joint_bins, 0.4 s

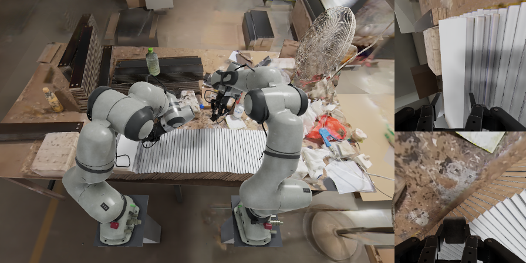R joints 1 38 9 -101 15 121 45, 559 -167 175, -33 25 -91, -70 -71 6, 33. L joints -37 30 5 -123 35 99 -60, 373 274 205, -22 84 -49, -8 -52 -85, 45. Camera -191 -33 1255, 51 -1 -86, 0 -100 2

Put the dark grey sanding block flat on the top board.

148 104 139 116 133 123 151 0 137 76 125 100 115 138 152 119
